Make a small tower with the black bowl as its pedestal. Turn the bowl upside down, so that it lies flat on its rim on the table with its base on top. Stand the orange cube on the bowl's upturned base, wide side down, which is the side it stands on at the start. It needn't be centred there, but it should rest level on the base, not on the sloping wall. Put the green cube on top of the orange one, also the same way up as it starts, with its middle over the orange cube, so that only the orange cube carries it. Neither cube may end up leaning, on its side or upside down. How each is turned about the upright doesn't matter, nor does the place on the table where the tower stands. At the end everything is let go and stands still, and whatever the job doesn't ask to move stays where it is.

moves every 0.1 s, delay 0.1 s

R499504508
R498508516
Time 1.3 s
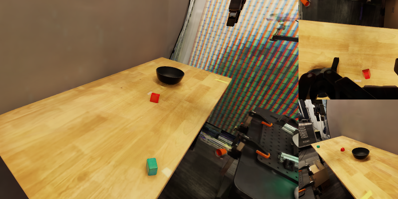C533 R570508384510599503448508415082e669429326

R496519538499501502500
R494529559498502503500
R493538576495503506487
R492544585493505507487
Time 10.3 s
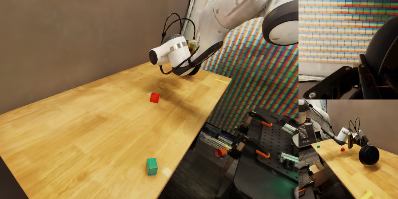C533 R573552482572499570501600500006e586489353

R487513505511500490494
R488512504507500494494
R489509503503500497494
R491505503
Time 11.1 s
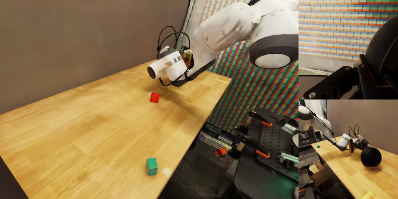C533 R572555483570483569512599512006e584503353

R493505501
R494504500
R495501499
R497500499
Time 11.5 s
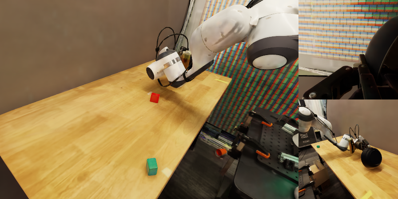C533 R571557483570483569512599512006e584504356

hold
hold
hold
hold
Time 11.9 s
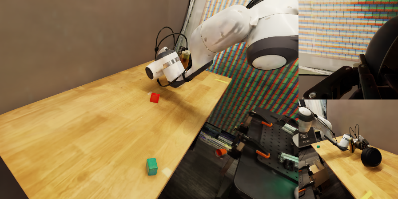C533 R570556483570483569512599512006e584504356

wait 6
R502504499
R502509499
R501510499
R500509500
R500506500
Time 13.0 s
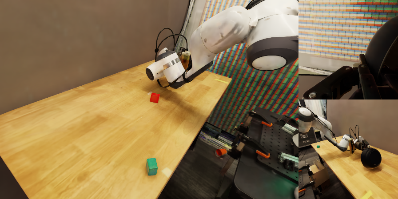C533 R570558483570483569513599511006e584505356

R499505501
R497506499500500501514
R495506497500500502505
R489510491497500505517
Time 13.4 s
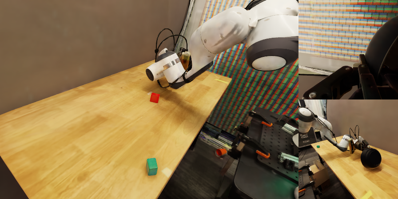C533 R570558483570483569513599511010e584505356

R484513486495500507509
R480517482491501511525
R480519479488501514516
R480521479485502517531
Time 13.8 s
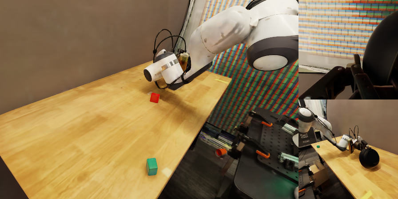C533 R566561480570488570509599508027e584504355

R481523480483502519523
R483527483482501520529
R486531487481501521521
R491534490481501520523
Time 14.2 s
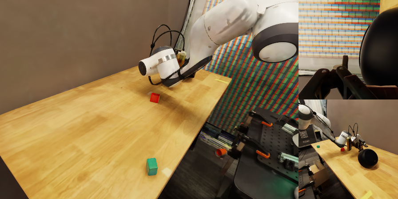C533 R560566474571506570496600495061e584499355

R495536491481501520515
R495537490482500519510
R493537487483500518500
R491535484483501517500
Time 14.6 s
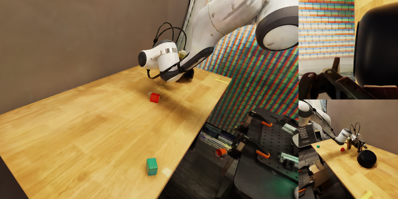C533 R558575473569528567480596481081e586493358

R488534481484501516500
R485527478486501514500
R482520476488500512500
R480513474491500509500
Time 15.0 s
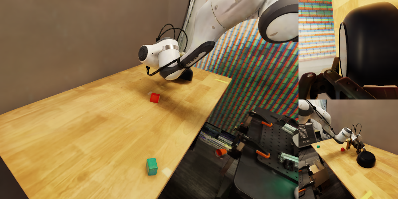C533 R554582469565543563469590470082e588490359

R478508473494500507500
R481505476496501505500
R484504479497501504500
R490503485497502503500
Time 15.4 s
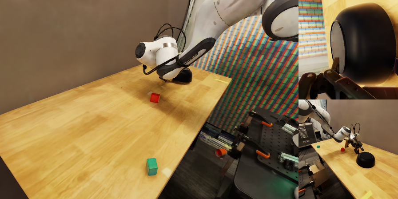C533 R548584463561549562466587465082e588488358

R496503489498503502500
R500503493498503502500
R501503494498503502500
R501504494498503502500
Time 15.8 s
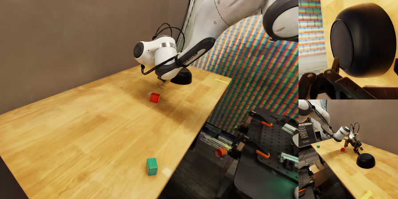C533 R546584462561549562465587465082e587488358

R501504494498503502500
R500502495
R500501497
hold
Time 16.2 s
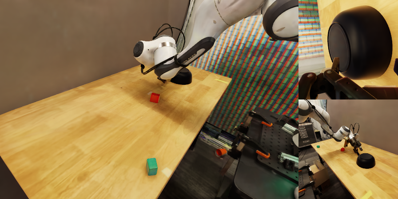C533 R546585460561551560463586464082e587488358

hold
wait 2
R499491499
R497483498
R495460495500501501500
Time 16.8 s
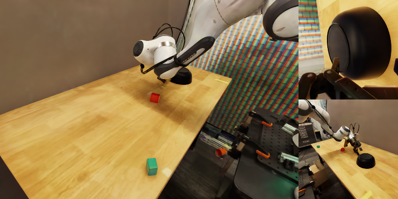C533 R546584460562552559463586464082e588487357

R493440493
R486436476497508510500
R481440460494514518500
R477458446492521526500
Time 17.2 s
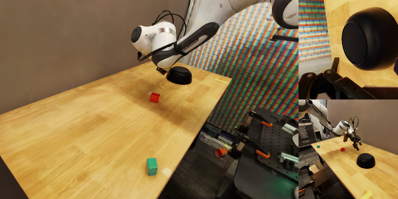C533 R543570457562555556457583465082e590480356

R475474440491525530500
R475489438492528532500
R476498439492529532500
R478504439492530532500
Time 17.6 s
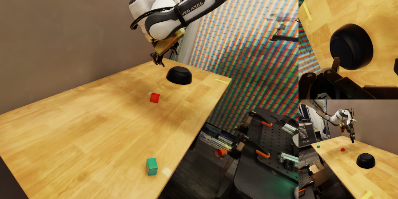C533 R534560439553577536428563471082e595469354

R479507439492530533500
R478511440492531534500
R479514440492531535500
R482524440492530533500
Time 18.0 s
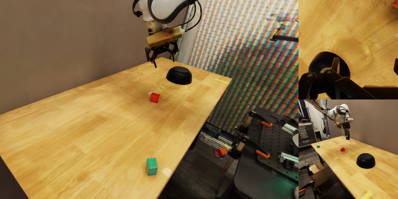C533 R525561421532593514407534489082e601460353

R484533440492529531500
R491543450494523523500
R497549460496517516500
R502547476499511509500
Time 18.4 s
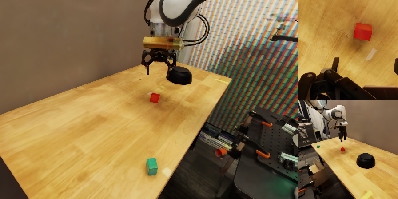C533 R517572403505600500401505512082e607453351

R503543487500508505500
R502532496501506503500
R500525502502505503500
R500517504502504503500
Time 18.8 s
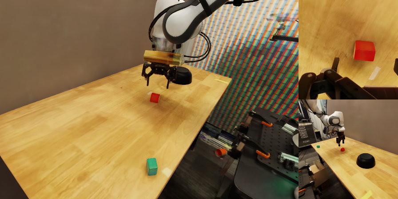C533 R518581399502600498401503515082e606453350

R500511504502504502500
R500508503501504502500
R500507503501504502500
R500507503501504502500
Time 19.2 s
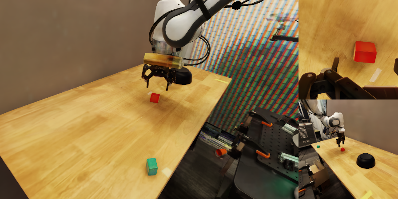C533 R518582399502600499401502516082e605454350

R500507504502504502500
R500506503501503501500
R501505502
R500503501
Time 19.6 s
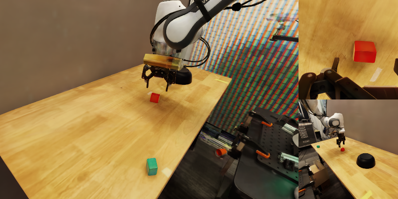C533 R518584400500600499402500519082e605454351

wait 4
R499503501
R499506501501501500500
R498517501501502500492
R497527501501504500492
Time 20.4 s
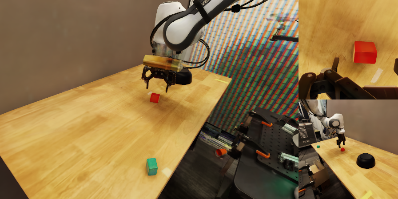C533 R518585400500600500402500520081e605455351

R497529501500503500492
R497528501
R497519501
R495510502
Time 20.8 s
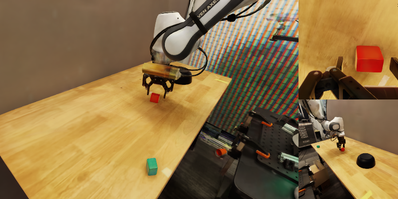C533 R518593400501600501402500522071e602458352

R494503501
R493500501
R494499500
R494500500
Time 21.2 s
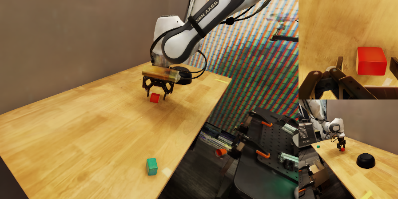C533 R518595400500600501403500522071e601460352

R496501500499501500460
R497502501500500500460
R499502500500500499460
R500501500500500499460
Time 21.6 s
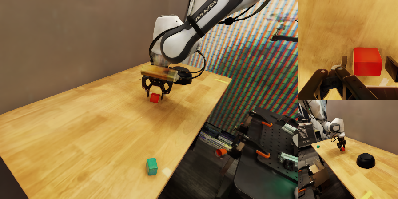C533 R517595400499600500403499523055e601460352

R501500500500500499460
R502499500500500499460
R502500499500500499460
R502499499500500499460
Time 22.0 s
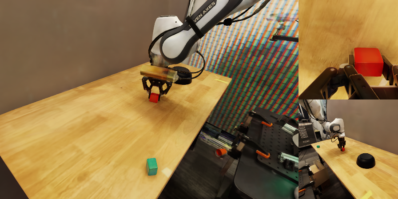C533 R516595400499600500403499523040e600461352

R502499499500500499460
R502499499
R502499500
hold
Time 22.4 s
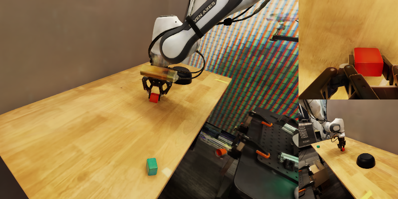C533 R516595400500600500403500523040e600461352

hold
hold
R501491500
R501482500
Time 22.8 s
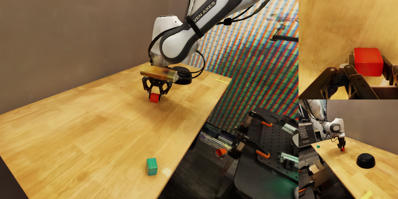C533 R517595400500600500403500523040e600460352

R500458500500501500490
R501436499500502500490
R511427515500510500490
R523426531500517500490
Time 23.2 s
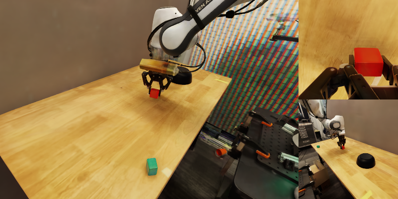C533 R516586400501600499403501525040e603457351

R537444552501527500490
R547462565501533500490
R551480570501538500490
R552491570500540500490
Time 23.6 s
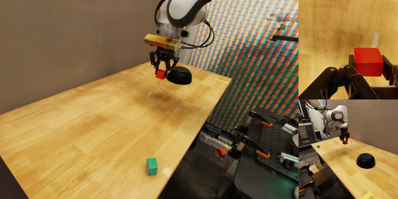C533 R524568416500600500413500550040e610450353

R550497568500541500490
R547499566499541501490
R544502567499541501490
R541505569500540501490
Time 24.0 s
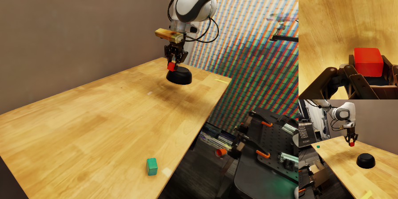C533 R540566438501600500441500580040e613450359

R539509572500533501490
R537513574500527501490
R533523569500517500490
R530531565500510500490
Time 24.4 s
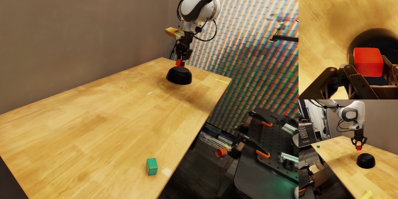C533 R554568458500600500470500595040e613453366

R517531546500504500490
R506528528
R496519513
R491512506
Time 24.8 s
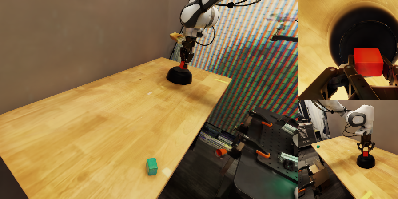C533 R562576471502600500477500597040e611460374

R492505504500498503490
R494502504500499503490
R496501505
R497502505
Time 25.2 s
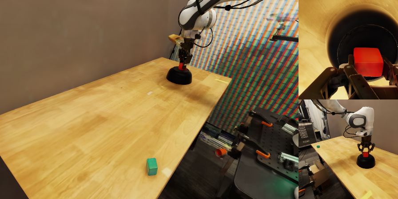C533 R560577471502600500477501597040e610462375

R498502504
R498502504
R498502504
R498502503
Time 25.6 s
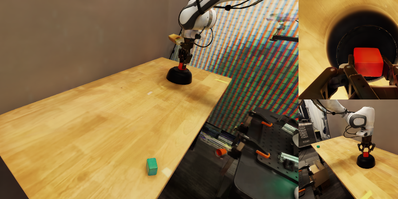C533 R560577472501600499477501597040e610462376

R498501502
R498501501
hold
hold
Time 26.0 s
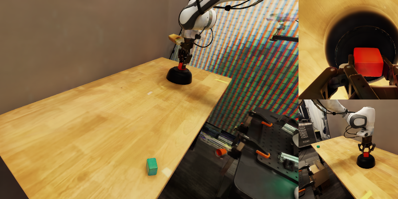C533 R560578472500600499476501597040e611462376

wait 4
R501501500
R501503499
R501502499
R501502499
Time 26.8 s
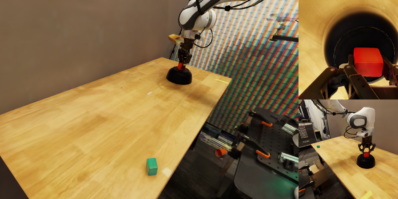C533 R560578473500600500476500597040e611463376

R501501499500500500540
R501501499500500500540
R501501499500500500540
R501501499500500500536
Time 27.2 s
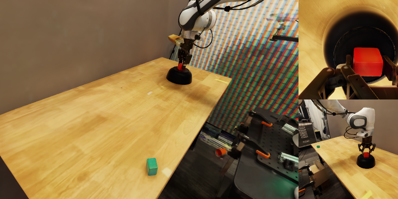C533 R560578473500600500476500597051e610463377

R501501499500500500527
R501501499500500500519
R501500499500500500510
hold
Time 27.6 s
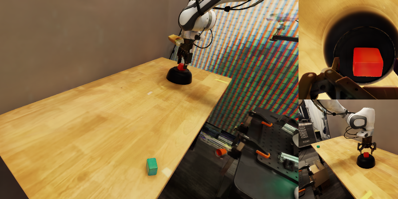C533 R560578473500600500476500597082e610463377

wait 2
R500491499
R500482499
R498462492
R497444485
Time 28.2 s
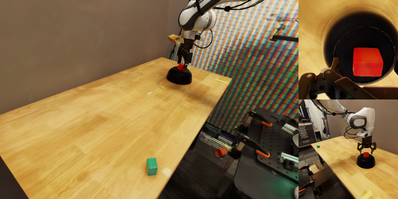C533 R559577473500600501476499597083e611462376

R491447458
R489458433498500498500
R488474413498501497500
R488485404498501496500
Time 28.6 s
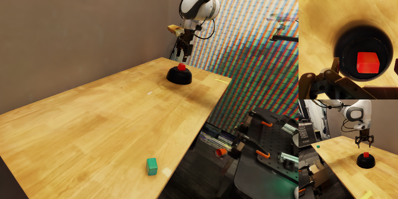C533 R553565464497600501474498597083e613455369

R489490404499497496500
R490492408500493497500
R490492412501486498500
R489491414502480499500
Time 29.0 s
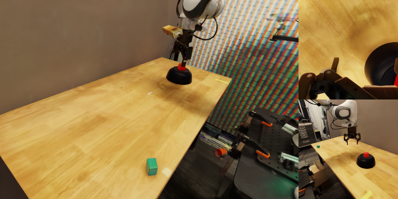C533 R546564436500600499469501595083e617446357

R488491414502473500500
R487491414501468500500
R486491415501464500500
R486491417501462500500
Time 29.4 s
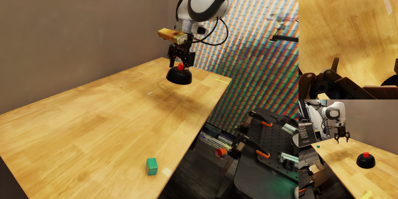C533 R539564410500600499445501583083e623440349

R485492420502461500500
R484493421502460500500
R483495422503460500500
R483496423503460500500
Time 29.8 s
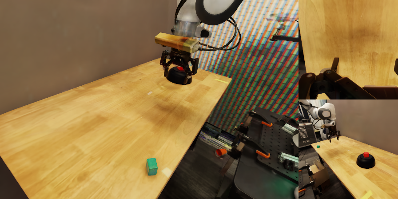C533 R532564383500600498417502556083e626438343

R482498424503460501500
R481499425502460501500
R480501426502461500500
R479503427503463500500
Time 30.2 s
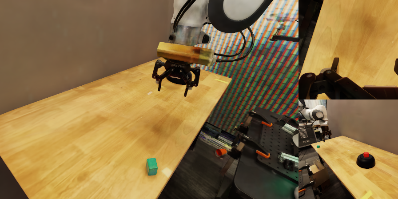C533 R526565356500600498402500518083e626437338

R476508428503469500500
R471512429503474500500
R469519432503482500500
R467524435504488500500
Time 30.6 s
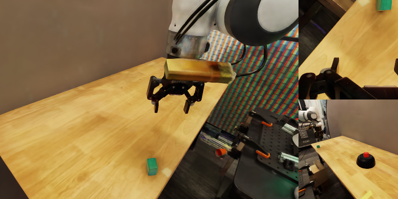C533 R522567331500600497401500488083e623439333

R469530446504494500500
R471534455504498500500
R475535470504500500500
R479535482503501500500
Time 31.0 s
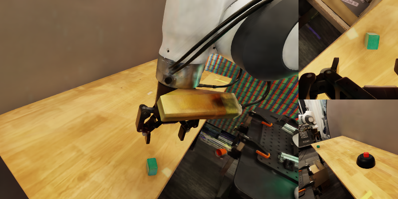C533 R516576310500600497402500478083e614445327

R483527494503502500500
R485520500503502500500
R487510503503502501500
R489503503503502501500
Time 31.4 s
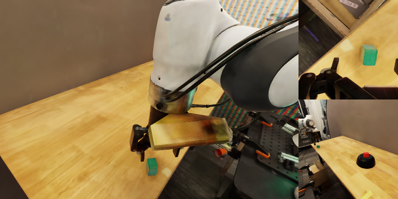C533 R514584308501600498402500478083e609450325

R490499503503502501500
R491498504503502501500
R492498504503502500500
R492498504503502500500
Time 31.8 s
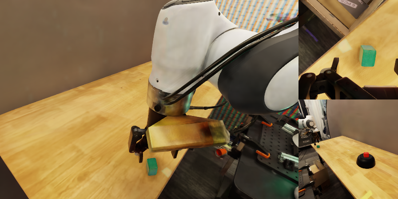C533 R514584308500600498402500479083e608450325

R494499503
R496500502
hold
hold
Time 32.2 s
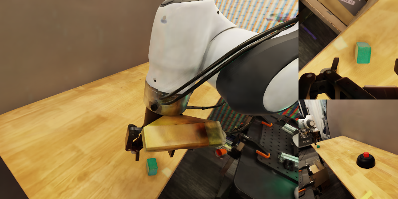C533 R511584308499600500402499480083e608451324

R503499501
R503499501
R502498501
R502499500
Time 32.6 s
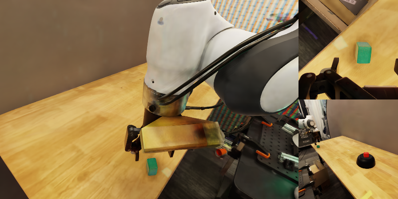C533 R511584309500600500402500480083e607451324

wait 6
R501503500
R501507499
R501517498500500500479
R500528498500500500479
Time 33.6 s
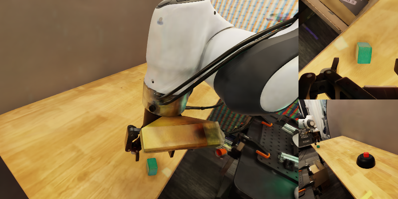C533 R512585308501600500402501480081e607452324

R499531498500500501476
R496531498500500502486
R494523498500501503495
R492515498499501503500
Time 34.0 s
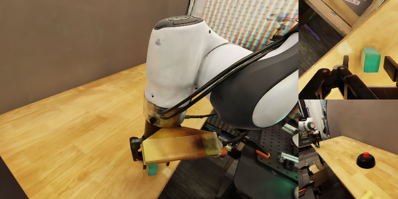C533 R514592308503600501402503480056e605454324

R491509498499501503500
R491505498499501503500
R491504498499501503500
R492504498499501503500
R492505498500500503460
